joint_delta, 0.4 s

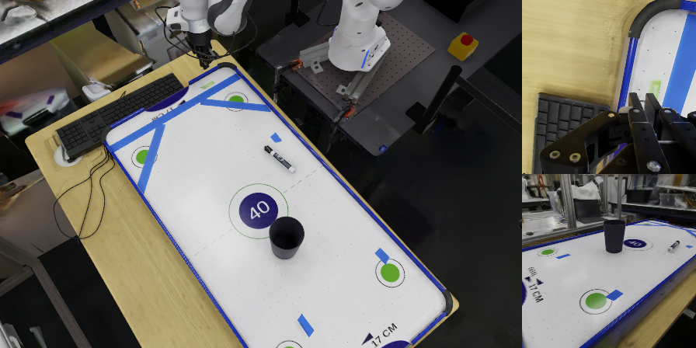R joints -13 10 -17 -140 10 152 -43, 420 -252 155, 1 0 -100, -6 100 0, 11. Camera 905 574 1210, -30 -34 -89, -75 66 0

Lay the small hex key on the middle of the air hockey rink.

R586466587476441495413489
